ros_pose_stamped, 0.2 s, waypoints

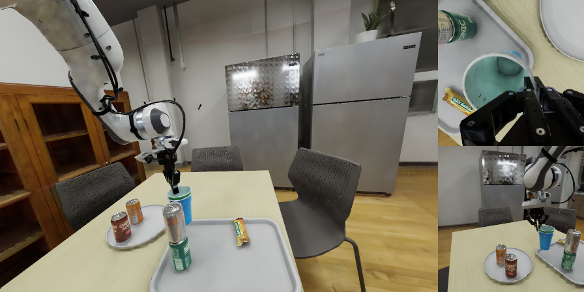R 590 67 175, -10 -13 -99, 56 81 -16, 7. Camera 87 -302 482, 92 30 -24, 29 -95 -10
pose: {position: {x: 0.5904, y: 0.0670, z: 0.1751}, orientation: {x: -0.297, y: -0.951, z: 0.078, w: 0.027}}
gripper: {position: 0.0074}

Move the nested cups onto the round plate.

pose: {position: {x: 0.6050, y: 0.1040, z: 0.1710}, orientation: {x: -0.324, y: -0.942, z: 0.080, w: 0.027}}
gripper: {position: 0.0077}
